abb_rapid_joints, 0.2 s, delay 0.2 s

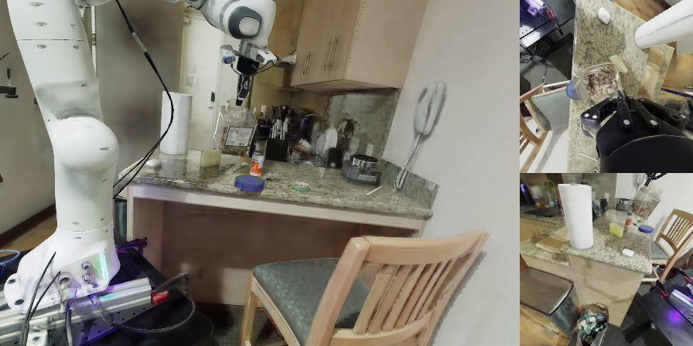R joints -10 -12 8 -110 22 107 29, 540 79 296, 16 32 -93, 56 75 36, 5. Camera -199 -658 336, 75 60 -28, 65 -75 15
MoveAbsJ [-9.6,-11.7,8.5,-110.0,22.3,106.8,28.7], vmax, fine, tool0;
g_MoveTo 4.5;

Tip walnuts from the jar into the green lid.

MoveAbsJ [-7.5,-14.6,16.0,-115.8,13.2,108.8,38.9], vmax, fine, tool0;
g_MoveTo 0.2;
